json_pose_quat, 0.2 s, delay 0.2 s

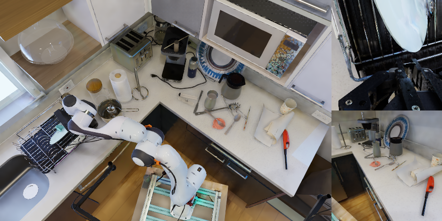R 786 -238 198, 27 -15 -95, 78 -55 31, 18. Camera 56 276 1502, 13 -48 -87, -97 -25 0
{"arm": {"position": [0.786, -0.238, 0.198], "rotation": [0.129, 0.876, 0.455, 0.089], "gripper": 0.018}}

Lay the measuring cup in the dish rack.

{"arm": {"position": [0.797, -0.226, 0.256], "rotation": [0.135, 0.881, 0.431, 0.140], "gripper": 0.000}}
